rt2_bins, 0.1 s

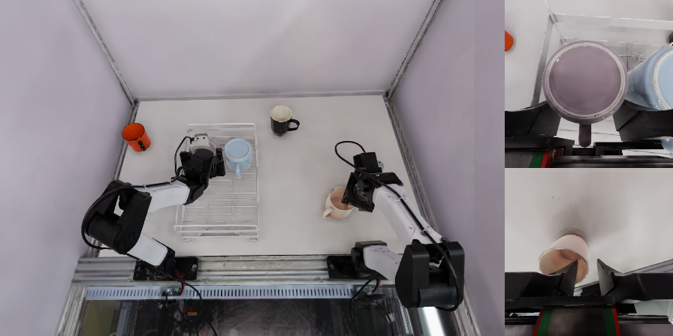R 192 -308 76, 33 -14 -93, -38 -93 1, 42. L 358 198 77, 85 7 -52, 9 -100 0, 88. Camera -180 -4 953, 51 3 -86, 0 -100 -4

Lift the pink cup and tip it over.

0 128 128 128 128 128 128 135 128 128 128 128 128 128 114
